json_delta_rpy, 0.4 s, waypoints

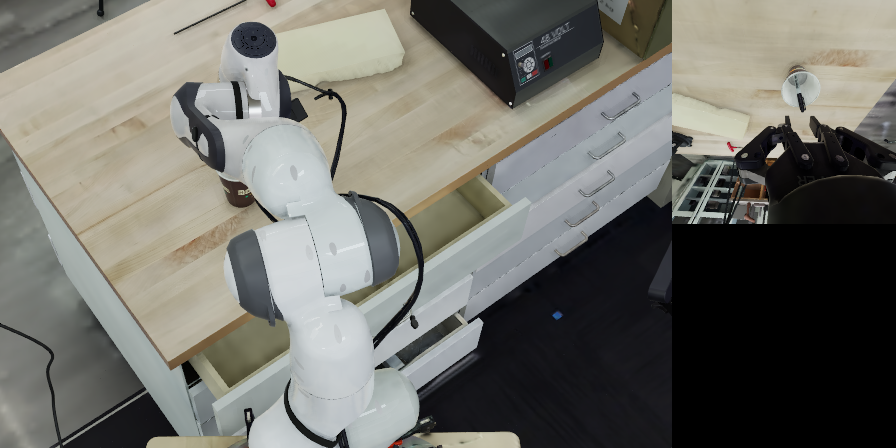R 599 184 373, 28 18 -94, -61 80 -3, 39. Camera -568 3 1777, 56 0 -83, -1 -100 0

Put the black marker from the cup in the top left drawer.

{"arm": {"position": {"x": 4.0, "y": 21.4, "z": 5.8}, "rotation": {"roll": 0.3, "pitch": 1.8, "yaw": 4.9}, "grip": 0.44}}
